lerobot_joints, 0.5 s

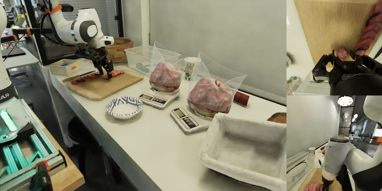R joints 27 26 -6 -138 -7 174 19, 493 185 42, 16 2 -99, -14 99 -1, 67. Camera 1 -667 416, 59 66 -47, 73 -68 -3
{"j1.pos": 26.8, "j2.pos": 25.8, "j3.pos": -6.4, "j4.pos": -138.0, "j5.pos": -6.7, "j6.pos": 173.7, "j7.pos": 19.3, "grip.pos": 75}

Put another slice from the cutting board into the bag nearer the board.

{"j1.pos": 26.7, "j2.pos": 28.2, "j3.pos": -6.3, "j4.pos": -136.3, "j5.pos": -6.3, "j6.pos": 175.9, "j7.pos": 19.6, "grip.pos": 75}
